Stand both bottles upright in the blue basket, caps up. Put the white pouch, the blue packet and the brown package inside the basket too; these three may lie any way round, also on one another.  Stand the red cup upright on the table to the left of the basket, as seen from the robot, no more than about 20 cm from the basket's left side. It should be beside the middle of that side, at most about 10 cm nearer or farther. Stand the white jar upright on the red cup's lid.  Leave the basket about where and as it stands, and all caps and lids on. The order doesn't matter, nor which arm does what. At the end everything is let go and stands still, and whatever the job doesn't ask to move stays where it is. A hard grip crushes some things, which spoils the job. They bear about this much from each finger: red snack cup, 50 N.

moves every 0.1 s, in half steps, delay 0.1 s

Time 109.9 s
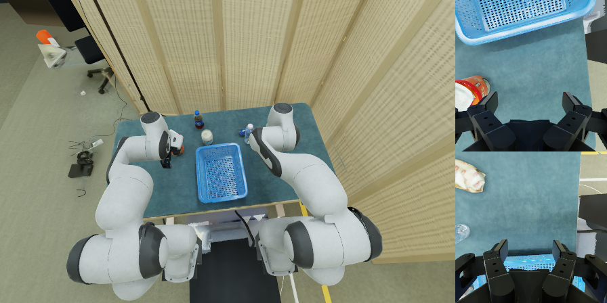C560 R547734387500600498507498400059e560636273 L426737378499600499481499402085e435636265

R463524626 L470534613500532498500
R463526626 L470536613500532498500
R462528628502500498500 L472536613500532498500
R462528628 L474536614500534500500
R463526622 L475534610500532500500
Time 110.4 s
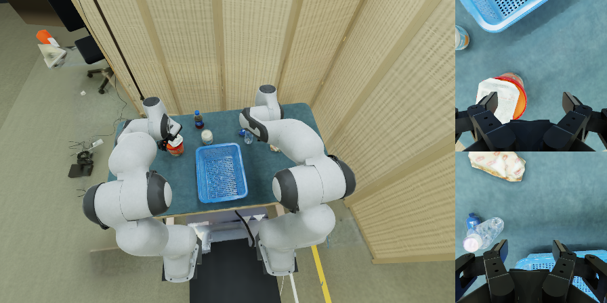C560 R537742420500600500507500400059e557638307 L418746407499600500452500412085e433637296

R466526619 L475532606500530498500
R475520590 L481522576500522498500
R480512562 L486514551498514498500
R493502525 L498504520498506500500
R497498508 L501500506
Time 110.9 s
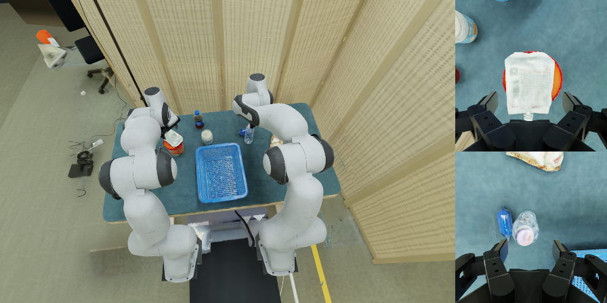C560 R531746440500600499507499400059e554647327 L414752425500600500437500422085e432644315

hold
hold
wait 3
R504518502 L494520501
R505534507 L490540503500498500500
R505550513 L489552507
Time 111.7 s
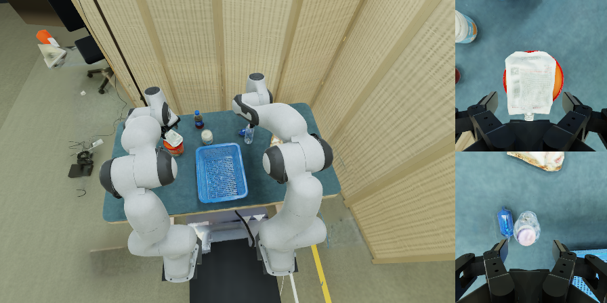C560 R532749440500600499506499400059e554648329 L413755424499600499438499422085e432645316

R505552513 L495546507
R503540506502500500490 L502534504
R502532502502500500490 L502532502
R500514502502500500460 L502534502
R500504502500500500460 L502534504
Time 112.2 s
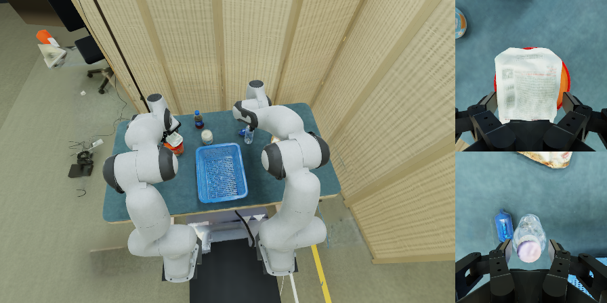C560 R532759441500600499506499400048e554651332 L412765425499600499438499422085e431647321

R500498504500500500460 L500518504502500498460
R500498502500500500462 L498508500500500498460
R500472502500500500470 L500498502502500498460
R500446502500500500470 L500502502500500500460
R500398500500500500470 L500482502500500500460
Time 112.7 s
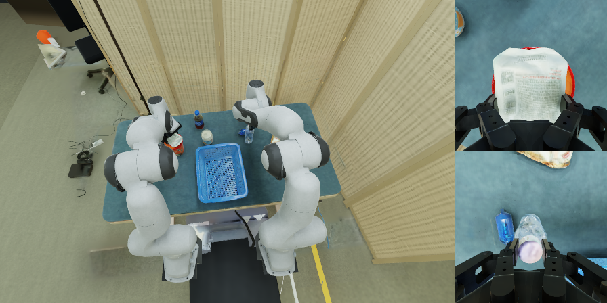C560 R532755442500600500506500400030e554650331 L413767425500600500438500421071e431648321

R500374498 L500460502500500500460
R498392498 L500440500
R498422500 L500438498
R498472504 L500470500
R500492504 L498494502
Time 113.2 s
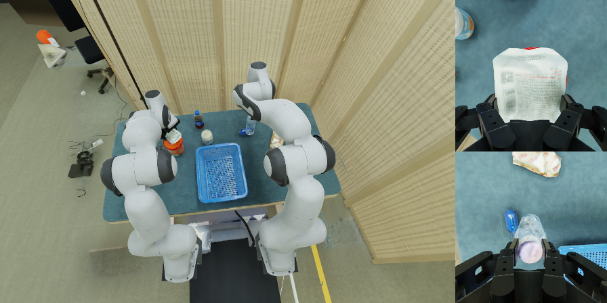C560 R532732441501600500506499400030e555646325 L413756425500600500438500421071e431646318

L498506502
hold
R500494502 L500496502
R500496502
hold
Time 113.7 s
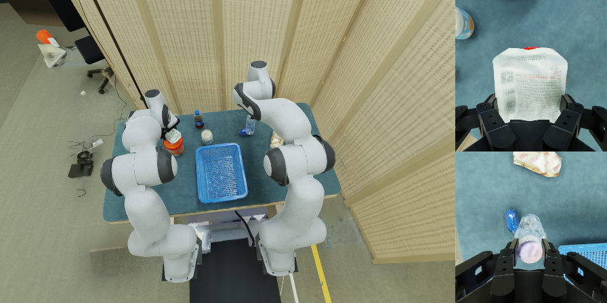C560 R532732442500600500506500400030e555646325 L413757425500600500438500421071e431646318

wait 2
R495478493
R490458487
R463454455
R442470431
R424496410
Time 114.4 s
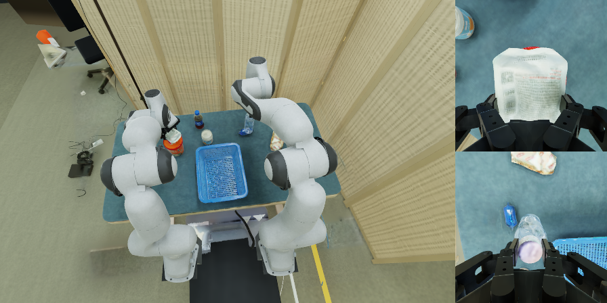C560 R525724434500600499507499400030e554642318 L413757425500600500438500421071e432646318

R422504408
R425504406
R425502406
R428506411
R431512417
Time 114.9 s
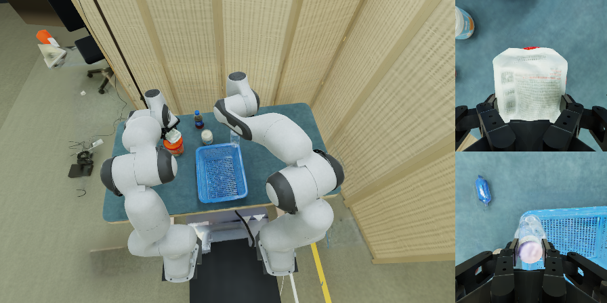C560 R506724411500600499507499400030e552637304 L413757425500600500438500421071e432645318

R453544442
R470570464
R491606491
R498620502
R500604504
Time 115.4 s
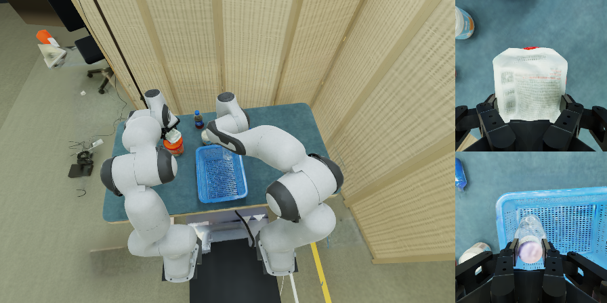C560 R497744400500600499507499400030e551637302 L413757425500600500438500421071e432645318

R500582502
R498546502
R498532502
R498514502502500500525 L520500482500494500490
R500502500502500500525 L540500467500488500490
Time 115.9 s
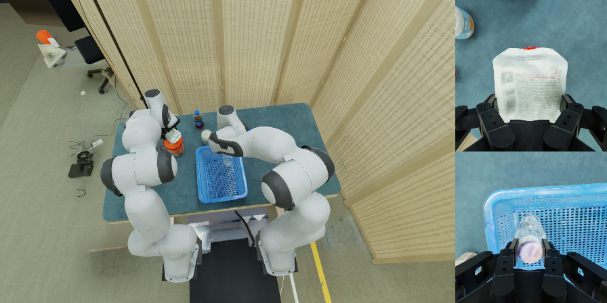C560 R497758400500600499506499400030e549639308 L413757424500600499440499420071e432644315

R500496500500500500525 L569500442502482500490
R502498498500500500518 L581500433502478500490
R502478498500500500509 L586502426502476500490
R502452500 L583502429502476500490
R512436518 L583502429502476500490
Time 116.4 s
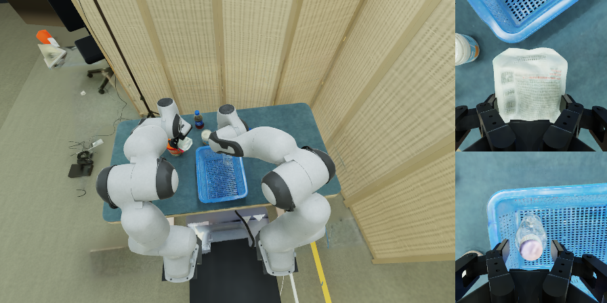C560 R497754401499600500506500400055e549639308 L432756409500600500455500411071e436639304

R522442535498498500500 L583502429500476500490
R540496565498494500513 L583500431502478502490
R546538582498494500513 L581500431502478502490
R549574595498494500510 L583502429502476500490
R549576599500494500500 L583502429500476500490
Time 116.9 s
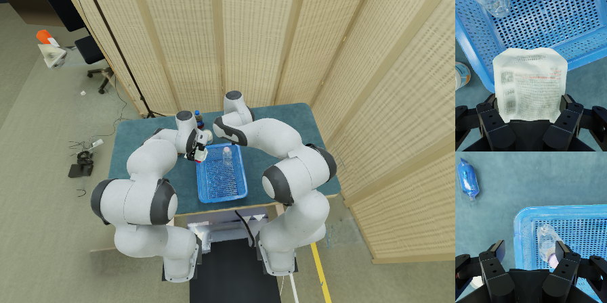C560 R506749415499600499510499400067e550641313 L454756390499600500476499403071e438635289

R547568596500494498500 L585502430502476498490
R549568595500492498500 L585500430502476498490
R547572594500492500500 L583508429502476500490
R549574597500494500500 L581518431500476500490
R547570592500494500500 L578546439500478498490
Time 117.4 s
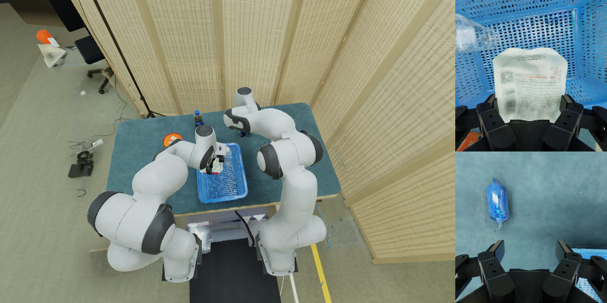C560 R521770443499600499516499401068e551656338 L479758370499600500501500400071e440634279

R544566590500494500500 L569564444500482498490
R533550564 L549598460500486500490
R523534545500496498500 L539616475502490500490
R506512517 L517626494502494498490
R500504504 L506620501
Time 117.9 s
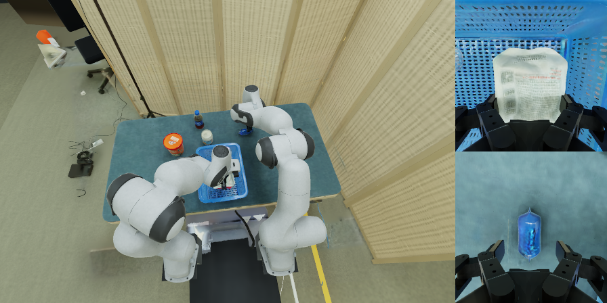C560 R529781458499600500520500402068e552669350 L491780359499600499513499401071e446636289

R498504496 L499582508
R498506498 L501552506
R500506498 L503516504502500500514
R500506498 L502504500502500500514
R500504498 L502500500500500500514
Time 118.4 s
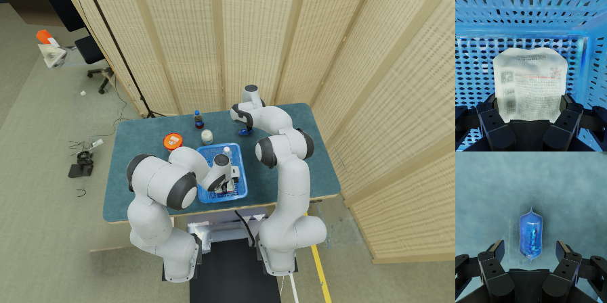C560 R529781458500600500520500402068e552670351 L491796360500600500513500401078e451641307

L500500500500500500507
hold
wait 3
L500476500
L500450500
L498406498
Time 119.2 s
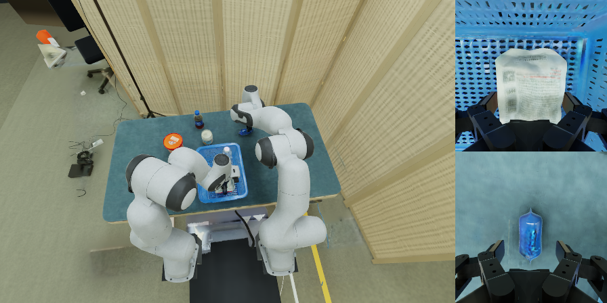C560 R529781458500600500520500402068e552670351 L491791360500600500513500401085e449640300

L498382496
L488376503500500496500
L474384511501498492500
L438422529502496482500
L414448544505494474500
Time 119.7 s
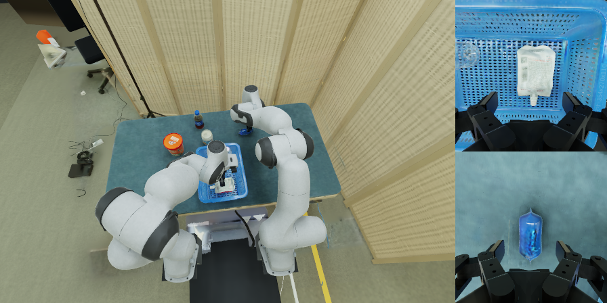C560 R529781458500600500520500402068e552670351 L486761363506600503515502401085e441634276

L395484556508492469500
L396498558510492467500
L398504558510492467500
L398502560510492467500
L400498562510494467500
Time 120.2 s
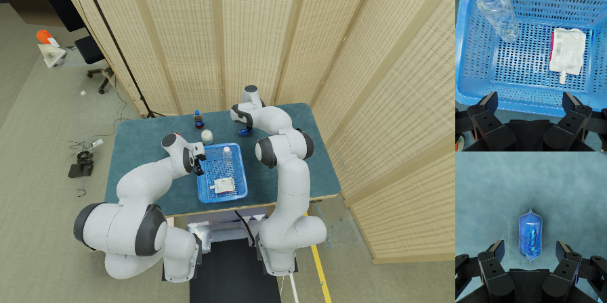C560 R529781458500600500520500402068e552670351 L456759378533593513526504403085e433634276

L402498565510494465500
L397500566510492465500
L395500566510492467500
L397500566510494467500
L397498566510494467500
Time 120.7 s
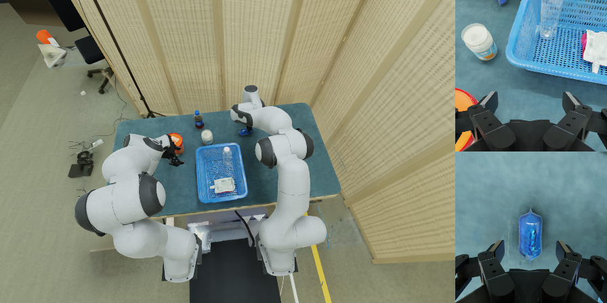C560 R529781458500600500520500402068e552670351 L428759394558578525535504406085e428637295

L395500566512492467500
L395500566512492467500
L402516563510494469500
L406536561510494471500
L436574547509496479500
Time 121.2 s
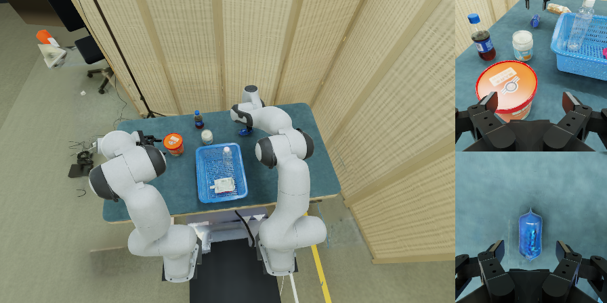C560 R529781458500600500520500402068e552670351 L401762410575556536543500410085e421650321

L460602529506498487500
L488614515
L497610512
L501580506
L499556506
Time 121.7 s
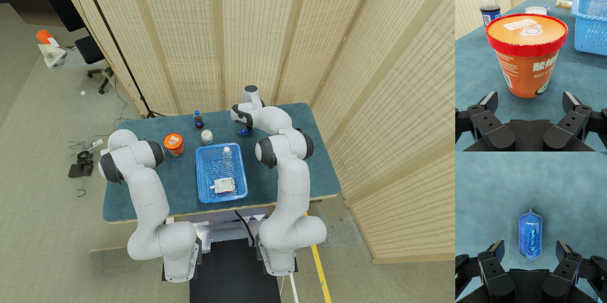C560 R529781458500600500520500402068e552670351 L396788413578551538544499410085e413668338

L497518506
L498504504
hold
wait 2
R500520500
R500542500498498500500
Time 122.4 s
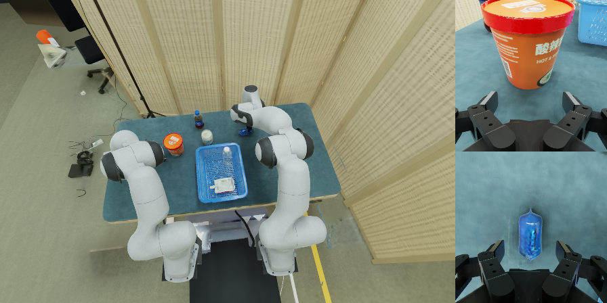C560 R529782457500600500520500402068e552671351 L396792413578550538544500410085e411672340

R500558502500498500491
R499558506500498500491
R500544504500500500494 L517510512
R500538504 L532518522
R500520504502500500460 L547524528
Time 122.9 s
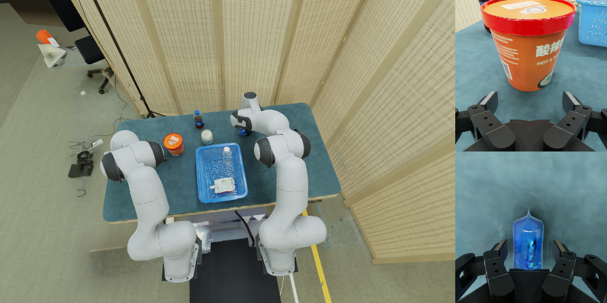C560 R529795457500600499521499402059e552676354 L399794415578550538544500410085e412672341

R500504504500500500460 L547520530
R500494502500500500460 L539510525
R500496500500500500460 L532506518
R500500500500500500462 L525502513
R500502500500500500470 L521502511
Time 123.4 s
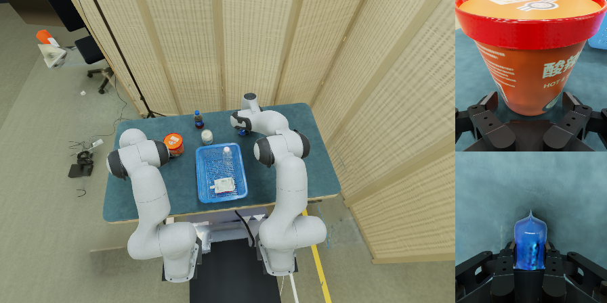C560 R529795458500600500521500402030e552676354 L410797421578550538544500410085e415673343

R500476500500500500470 L509498505500500500460
R500452500500500500470 L504498502500500500460
R500410498 L500498500500500500460
R500390496 L500498500500500500460
R500406498 L500482500500500500460
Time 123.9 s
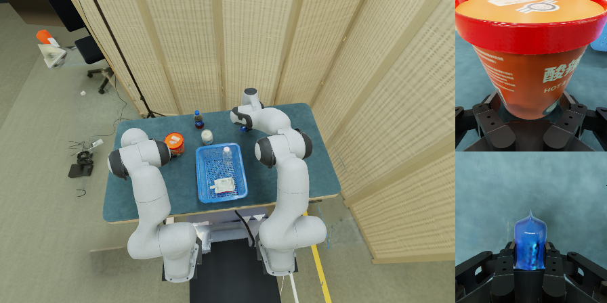C560 R529779458500600500521500402030e552671351 L411796422578550538544500410077e416673342

R500432498 L500466500500500500460
R500476500 L500470498
R500494500 L500488496
L502506498
hold
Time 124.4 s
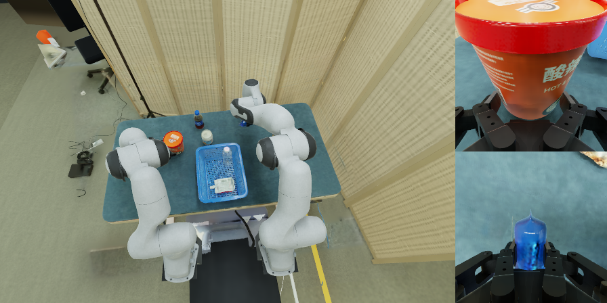C560 R529771458500600500521500402030e552666348 L411792422578550538544500410077e417670341

L500498504
hold
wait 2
R487488478
R473476456
R453456420500502500490
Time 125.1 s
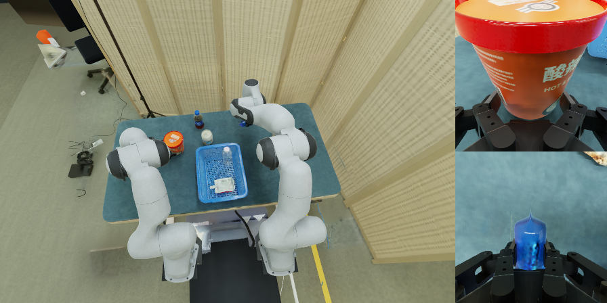C560 R526769454499600499521499402030e552662344 L411792422578550538544500410077e417670341

R443448403
R439446392500504498490
R440446394
R442448394500504500490 L502500486
R444446395 L505500472
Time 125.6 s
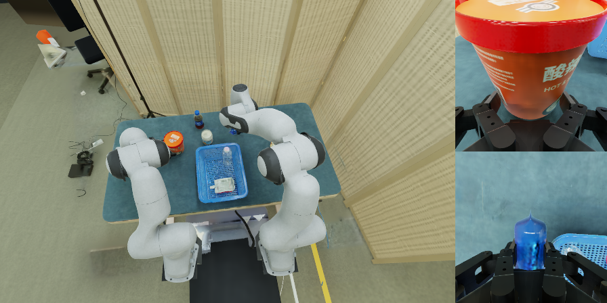C560 R509754428500600499519499402030e550647325 L411792421578550538544500410077e417669340

R444446395500504500490 L510498449
R442446394 L514496437
R440448394500504500490 L515498423
R442448394 L516500417
R442468394500504498490 L518500414
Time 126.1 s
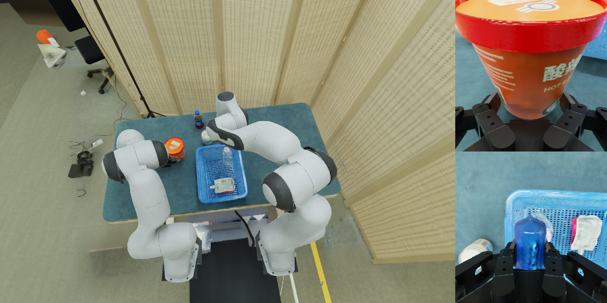C560 R493740400499600499516499401030e550638305 L414792405578550538544500410077e417663335

R442488394500506498490 L518498416
R454544416 L518498418
R467582442 L516498415
R487620474 L516500415
R493630491 L516500415
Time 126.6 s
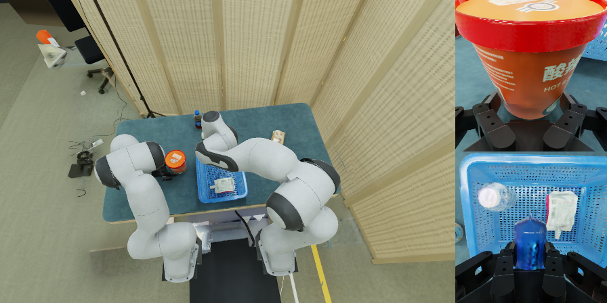C560 R482749381500600498514498401030e549636297 L418792386578550538544500410077e418656329

R500632502 L515502427
R500632502 L514504437
R500626502 L509508459
R500618502 L505512472
R500584502 L501516488
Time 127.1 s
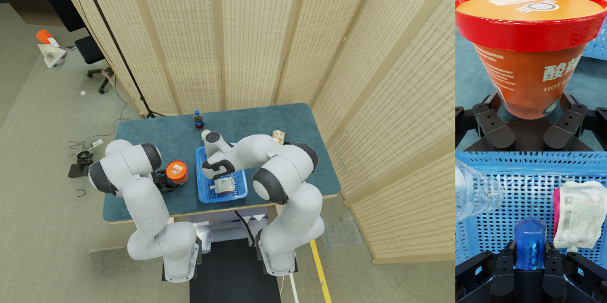C560 R482784380500600498514498401030e542643316 L421794370578550539544500410077e417653325

R500554504 L501520494
R499516506502502500523 L502512500500500500514
R500502502502502500523 L502502502500500500508
R502498500502500500523 L500498500500500500508
R502498498500500498516
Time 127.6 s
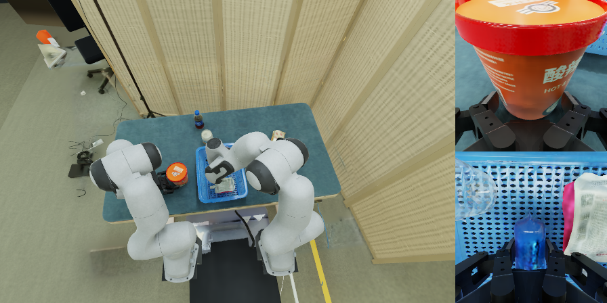C560 R481793381499600499513499401046e538648324 L421796370578550539544500410085e416655326

R502500498500500498507
hold
hold
hold
hold
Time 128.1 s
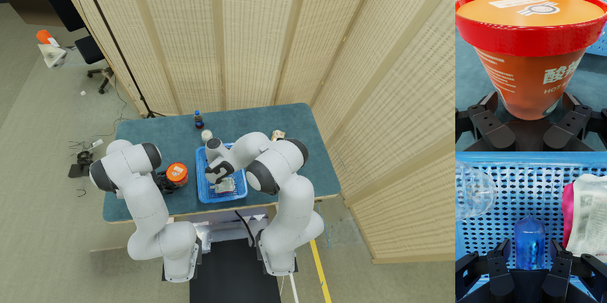C560 R482793381500600499513499401053e539647321 L421796369578550538544500410085e415653324

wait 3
R502472498 L483490490
R502444498 L466478482
R500398498 L447444473
R500376498 L443420471
R502368498 L464396482
R504370498 L489388493
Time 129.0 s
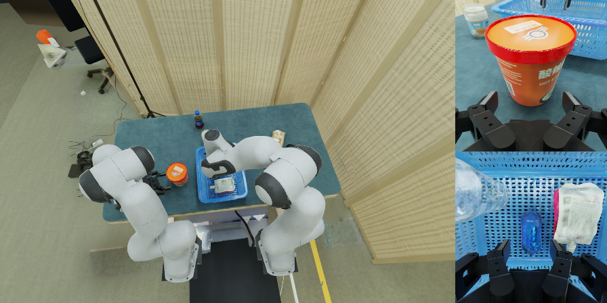C560 R482767381500600500513500401053e545640308 L409781364577550539545501411085e415646312

R523386511498490502500 L508392503498502502500
R541394525498484502500 L507400505
R577440546498476502532 L521432527497506512500
R594478556498468500532 L537462547496508520500
R605526561498468502529 L559498578491512527500
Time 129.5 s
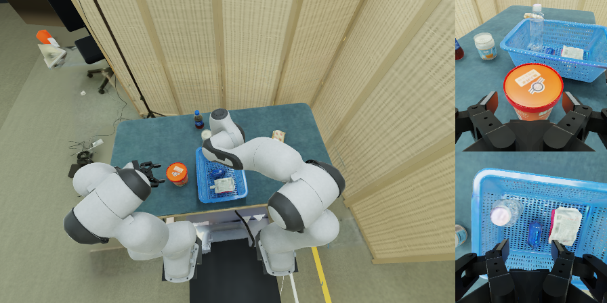C560 R494745388500600500528500404060e551635295 L412759368575555536542503409085e422636289

R603542563500466502520 L566514587492514531500
R601552565500466500512 L563518596492514533500
R601552565500466500500 L563518596492514533500
R601548565500466502500 L561518594492516535500
R601548567500466502500 L561518592492514535500
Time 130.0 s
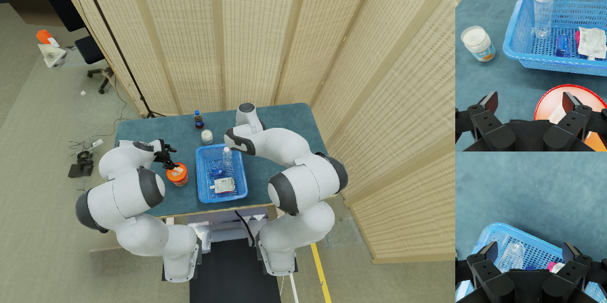C560 R525758405500600499559499419085e555638306 L431762393557580521524508403085e430637296

R601548567500464500500 L563518592492514533500
R599550566500464500500 L561518592490514533500
R601548565500466502500 L559518594490514535500
R603548565500466502500 L559516596492514535500
R603548567500466502500 L561518594492514535500
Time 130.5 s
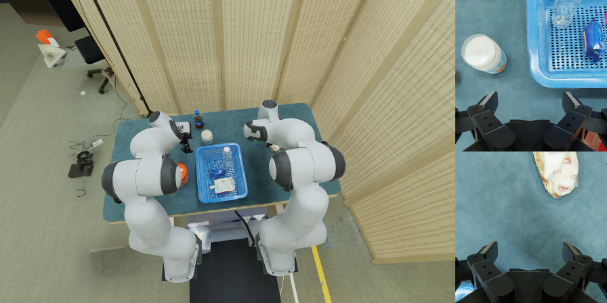C560 R553770422501600499582499443085e560644322 L448766417530595509508507401085e439644313

R601550569500466502500 L559518594492514535500
R597548566500468502500 L558516590490514535500
R593546564500468502500 L552512585490512533500
R569534547500476500500 L535510563493508523500
R546524534500484500500 L523508543496506516500
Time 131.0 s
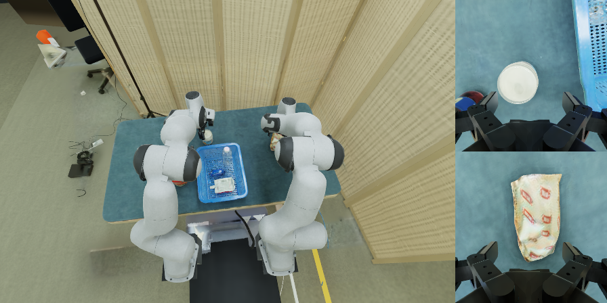C560 R579782437501600499595499468085e567654337 L464770439503600501494501400085e450655329

R514508516500492502500 L504504515497502508500
R501502506
L500502498
L498504498
L500504498
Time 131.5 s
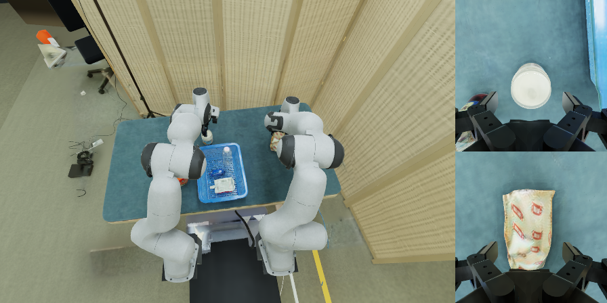C560 R581783439500600499596499471085e569657340 L464770441500600500493500400085e453659332

hold
hold
hold
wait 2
R498520502
R496538503500498500500
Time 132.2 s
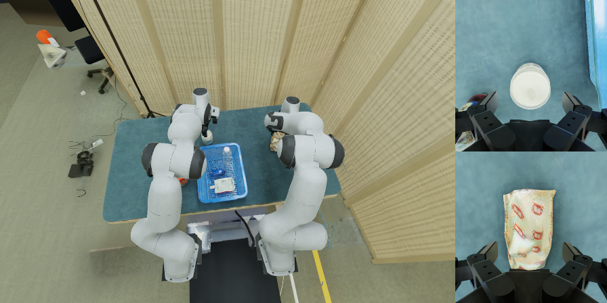C560 R581784438500600499596500471085e570658341 L464770441499600500493500400085e453660333

R497548506 L498520500
R500540504 L496542500
R502530502 L496560502
R502532500 L500560502
R502534502 L502546502
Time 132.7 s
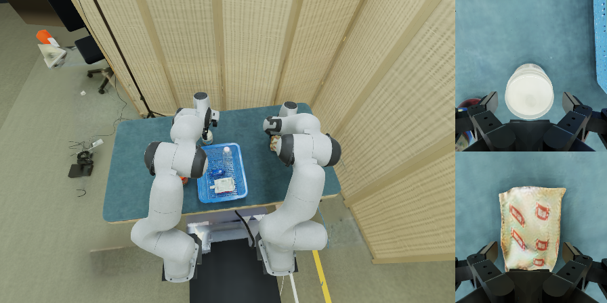C560 R580795439499600499596500472085e570663345 L463781441499600499493499400085e454663335

R502532502 L502538500
R502514502500500498460 L500520502500500498460
R502502502500500498460 L500504502500500498460
R502494502500500498460 L500494502500502498460
R500498500500500498460 L502496498500502500460
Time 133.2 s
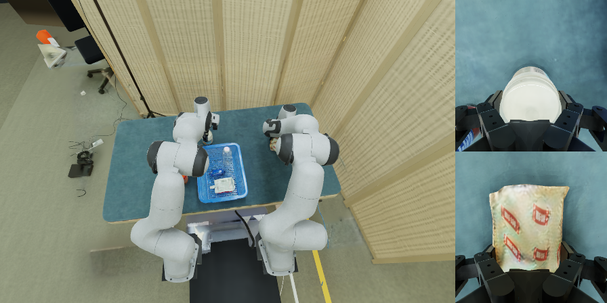C560 R580799439500600499596500472074e570664346 L463786442499600500493500400069e454665337

R500474498500500498460 L502474498500500500460
R502448498500500498460 L500448500500500500460
R500408496 L498408498500500500460
R498390496 L496390498
R498406496 L498406496
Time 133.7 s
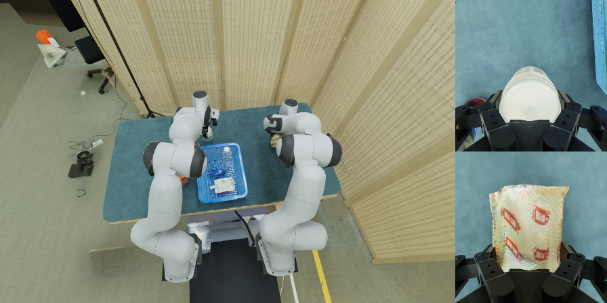C560 R580786440501600500596499473073e570660342 L464773442500600500493500400069e453661334

R498432496 L498430496
R500474496 L500474500
R500494498 L498494500
hold
hold
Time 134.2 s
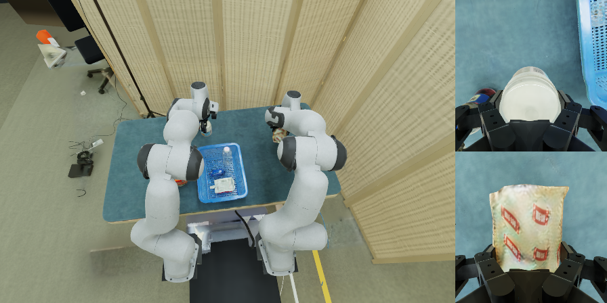C560 R580774439501600499596499472073e569653336 L464761441500600499493499400069e451656330

hold
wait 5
R478496481500508500490 L498482498
R456492460500516500490 L498464496
R422486432500524500490 L489446476
R407482416502532500490 L478442461
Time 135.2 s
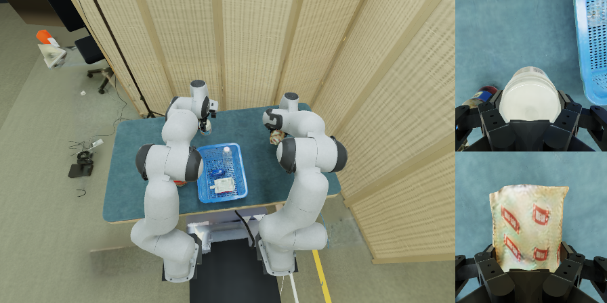C560 R571773432500600499592500462073e566649330 L463754440500600500493500400069e449653325

R400484407502536498490 L464460435
R402484408500536498490 L457476418
R402484412500536498490 L454494410
R404482414500536498490 L454500412
R404482410500536500490 L454502414
